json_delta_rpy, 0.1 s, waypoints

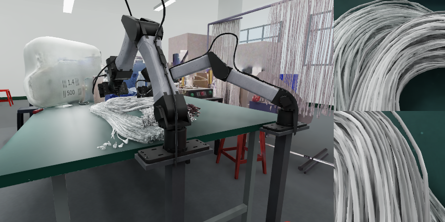R 585 99 73, 87 -4 -50, -14 -98 -16, 93. L 592 291 111, 89 -6 -46, -3 -100 8, 92. Camera -438 527 229, 86 -47 -20, -48 -88 0

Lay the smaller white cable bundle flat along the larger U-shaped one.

{"right": {"position": {"x": -4.4, "y": 7.4, "z": -5.9}, "rotation": {"roll": -2.4, "pitch": 1.8, "yaw": 5.0}, "grip": 1.00}, "left": {"position": {"x": -6.9, "y": -3.8, "z": -29.2}, "rotation": {"roll": -2.6, "pitch": 2.9, "yaw": -2.8}, "grip": 1.00}}
